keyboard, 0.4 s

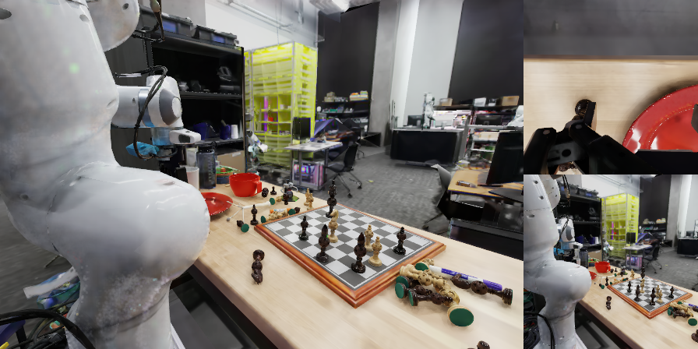R -266 250 696, 1 100 0, -66 0 75, 84. Camera 361, 0 25 97, 100 1 0

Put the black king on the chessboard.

> d32 f1 s6 x1
